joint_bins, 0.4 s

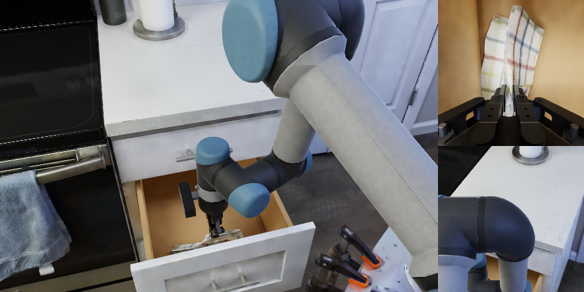R joints -201 -25 106 -171 -90 -68, 557 -73 -291, 0 0 -100, 73 -69 0, 9. Camera 199 470 584, 40 -63 -66, -85 -53 0

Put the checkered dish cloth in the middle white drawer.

127 137 121 126 128 127 0
